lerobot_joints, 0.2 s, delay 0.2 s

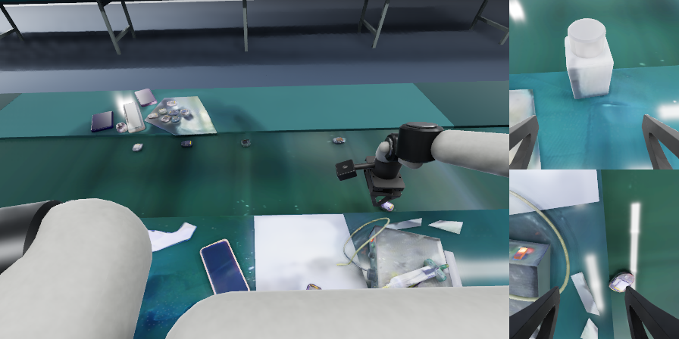R joints -46 57 -62 -108 -14 47 -64, 471 -249 112, 1 -6 -100, 99 -11 2, 54. L joints 4 97 -49 -87 87 -42 -21, 360 550 87, 86 -5 -50, -6 -100 -1, 89. Torso joints 640. Base. Camera 63 58 630, 70 0 -71, -1 -100 -2
{"right_j1.pos": -45.5, "right_j2.pos": 57.0, "right_j3.pos": -62.1, "right_j4.pos": -108.0, "right_j5.pos": -14.0, "right_j6.pos": 46.6, "right_j7.pos": -63.7, "right_grip.pos": 60, "left_j1.pos": 3.9, "left_j2.pos": 97.0, "left_j3.pos": -48.7, "left_j4.pos": -87.4, "left_j5.pos": 86.7, "left_j6.pos": -41.5, "left_j7.pos": -20.8, "left_grip.pos": 99, "t1.pos": 640.0, "forward.pos": 0.0, "left.pos": 0.0, "turn_left.pos": 0.0}

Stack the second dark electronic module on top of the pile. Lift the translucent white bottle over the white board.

{"right_j1.pos": -37.7, "right_j2.pos": 52.4, "right_j3.pos": -48.8, "right_j4.pos": -90.6, "right_j5.pos": -8.2, "right_j6.pos": 47.5, "right_j7.pos": -60.3, "right_grip.pos": 61, "left_j1.pos": 3.9, "left_j2.pos": 97.0, "left_j3.pos": -48.7, "left_j4.pos": -87.4, "left_j5.pos": 86.7, "left_j6.pos": -41.5, "left_j7.pos": -20.8, "left_grip.pos": 100, "t1.pos": 640.0, "forward.pos": 0.0, "left.pos": 0.0, "turn_left.pos": 0.0}
